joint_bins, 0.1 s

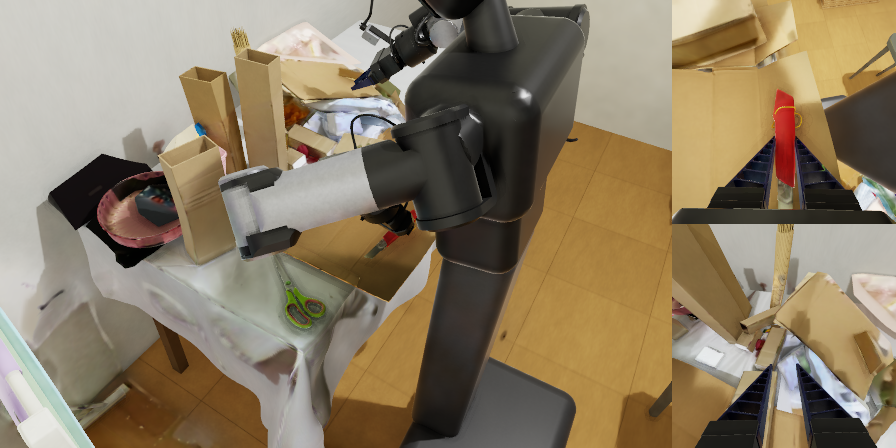R joints 3 -51 -16 -122 -60 58 -91, 435 -342 197, 77 25 -59, 28 -96 -4, 36. L joints -67 46 -95 -130 42 43 79, 147 -40 57, -10 -57 -82, -98 19 -1, 28. Camera -185 788 928, 37 -61 -70, -86 -52 0

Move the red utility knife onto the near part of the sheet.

128 128 128 128 128 128 128 88 131 128 127 127 124 128 128 0
